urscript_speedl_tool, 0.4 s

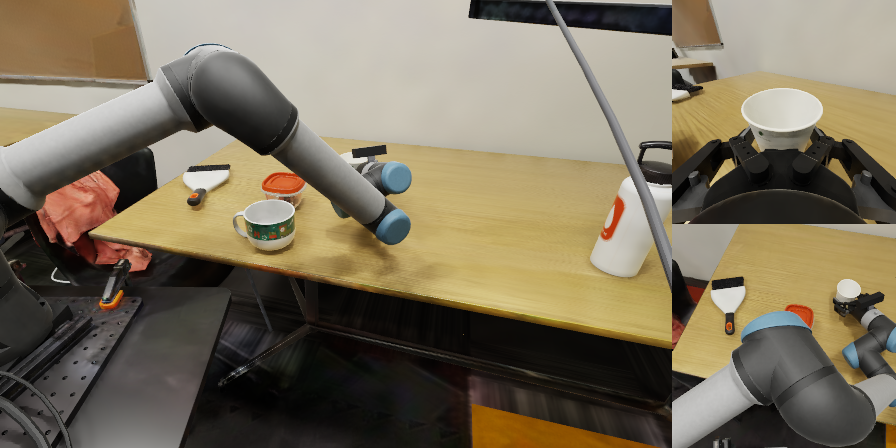R 51 464 1062, -32 35 88, 94 0 35, 85. Camera 518, 0 52 86, 100 0 0

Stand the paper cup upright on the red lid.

speedl(in_tool([0.000, 0.000, 0.000, 0.00, 0.00, 0.00]), a=5)
rq_move(25)
